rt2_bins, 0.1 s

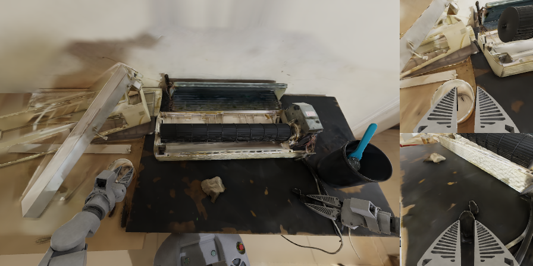R 297 -521 21, 50 50 -71, 71 -71 0, 29. L 597 250 77, 73 -18 -66, -34 -93 -12, 41. Base. Camera 325 8 798, 47 -14 -87, -23 -97 4

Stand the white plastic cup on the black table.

0 129 130 134 129 127 128 211 129 128 123 128 128 128 165 128 128 128
